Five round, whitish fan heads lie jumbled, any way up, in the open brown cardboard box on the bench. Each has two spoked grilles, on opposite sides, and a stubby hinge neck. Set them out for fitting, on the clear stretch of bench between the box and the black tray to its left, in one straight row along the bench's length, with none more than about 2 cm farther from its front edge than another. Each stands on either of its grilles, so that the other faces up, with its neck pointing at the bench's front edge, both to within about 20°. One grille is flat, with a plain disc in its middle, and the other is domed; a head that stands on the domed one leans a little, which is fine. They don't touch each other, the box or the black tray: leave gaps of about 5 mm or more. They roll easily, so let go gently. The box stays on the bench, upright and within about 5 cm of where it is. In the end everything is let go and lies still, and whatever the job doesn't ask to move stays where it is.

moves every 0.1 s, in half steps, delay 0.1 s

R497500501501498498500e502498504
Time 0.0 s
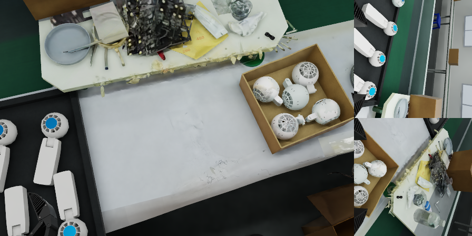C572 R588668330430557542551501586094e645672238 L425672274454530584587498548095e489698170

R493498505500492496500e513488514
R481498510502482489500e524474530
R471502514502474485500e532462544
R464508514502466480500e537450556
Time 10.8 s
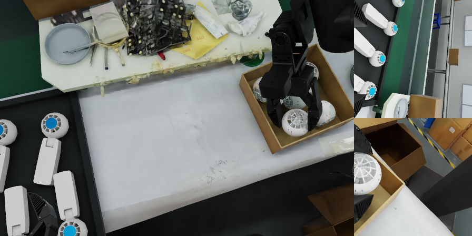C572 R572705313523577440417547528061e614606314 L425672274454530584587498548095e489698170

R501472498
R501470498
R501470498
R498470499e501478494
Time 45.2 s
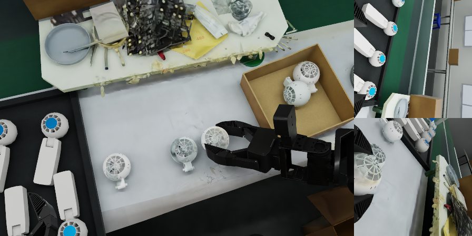C572 R522709310415541532548537580060e651661260 L425672274454530584587498548095e489698170

R501532503
R501524503
R501514503
R501510503
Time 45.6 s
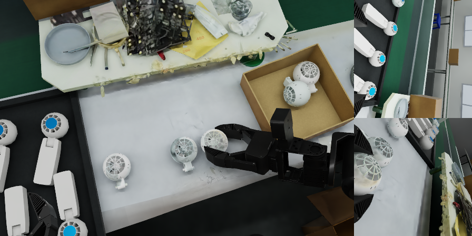C572 R522714310415541532548537580060e650663259 L425672274454530584587498548095e489698170

R501506503500500500514
R501504503500500500511
R501500503500500500508
R502498504
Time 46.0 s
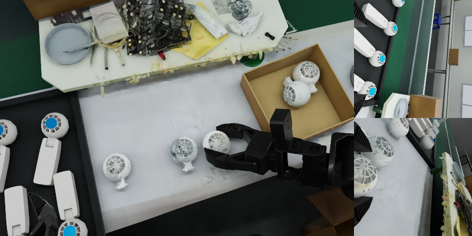C572 R522714310415541532548537580070e650663259 L425672274454530584587498548095e489698170

R505488507
R506478510
R507472511
R507472511
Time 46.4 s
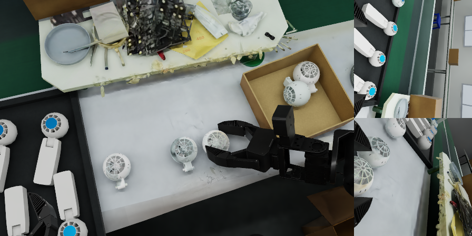C572 R523710311414540532548538579070e651661260 L425672274454530584587498548095e489698170

R507474511
R507474511
R507474511
R507478511
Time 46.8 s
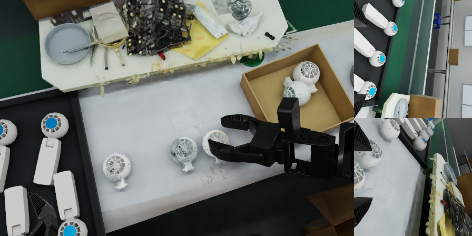C572 R524705313414540532548538579070e653658262 L425672274454530584587498548095e489698170

R506482510
R505484507
R504490505
R502498504
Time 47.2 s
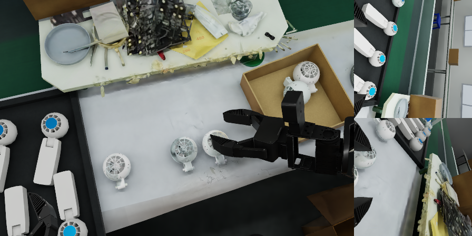C572 R524701314414540532548537580070e654656263 L425672274454530584587498548095e489698170

hold
hold
R494498499501496498500e498496511
R478490490503486502500e495492532
R459482479509472505500e489484556
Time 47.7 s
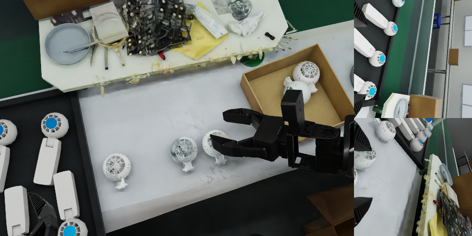C572 R522700313413540529544537582070e653654267 L425672274454530584587498548095e489698170

R450478471511458504500e482474580
R450474467514448504500e475458596
R462476469518444501500e471436603
R485484478522442494500e466416598
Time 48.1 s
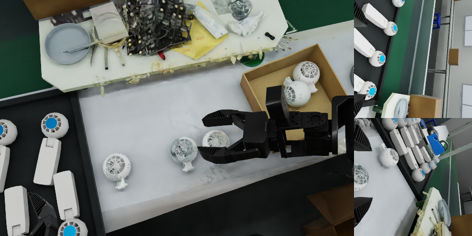C572 R512695304407536494505528596070e648643285 L425672274454530584587498548095e489698170

R513490494524442486500e466396587
R540490514525446480500e467380569
R564486537526454476500e471372546
R586480559526462471500e477368524
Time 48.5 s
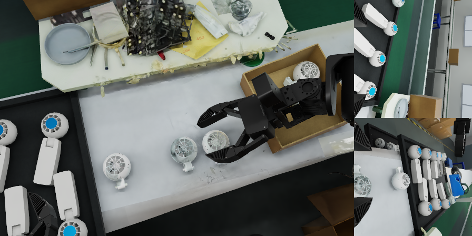C572 R520692305418549469474515595070e642624296 L425672274454530584587498548095e489698170

R593472567523470472500e479376504
R595464571522478474500e486390488
R588462564518486476500e491410479
R569464552513492482500e494434478
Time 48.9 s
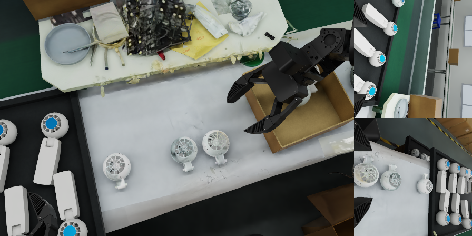C572 R538686317436567464458509590070e639603297 L425672274454530584587498548095e489698170

R544476532509496489500e497460485
R519492515505500496500e500484493
R504498505
hold
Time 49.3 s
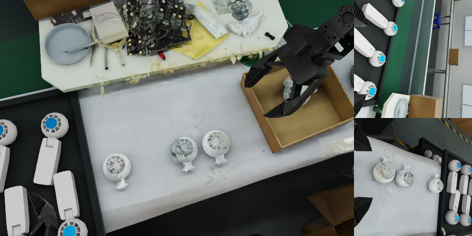C572 R544683320439572465457508590070e638595295 L425672274454530584587498548095e489698170

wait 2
R508504507502498497500e495494501
R530512515508490486500e484480504
R558524524512480472500e466462511
R577528535516472461500e445450519
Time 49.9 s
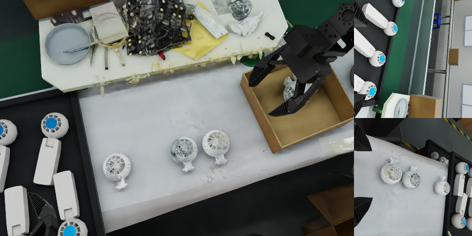C572 R550686323450579464451508587070e634592296 L425672274454530584587498548095e489698170

R587530541517462450500e422446527
R587528541515452442500e400452537
R575524541510444439500e382466545
R558520540508440438500e372484546
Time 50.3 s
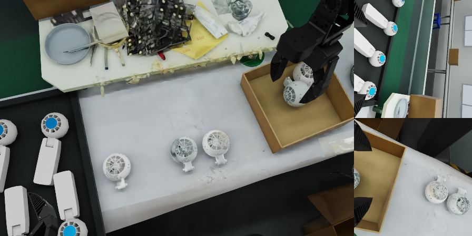C572 R568691331497594465431524568070e616583302 L425672274454530584587498548095e489698170

R535518539504438440500e370502545
R513518530499442449500e376518539
R498520524499450458500e392528530
R489518515497462468500e418528522
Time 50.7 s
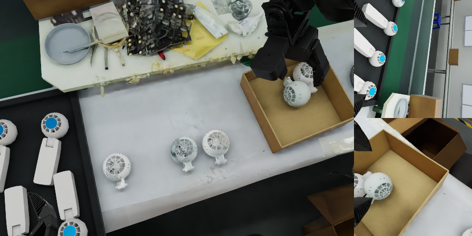C572 R574694338545586476423551538070e594583309 L425672274454530584587498548095e489698170

R489512507497478482500e449522512
R494506503500492493500e479510504
hold
hold
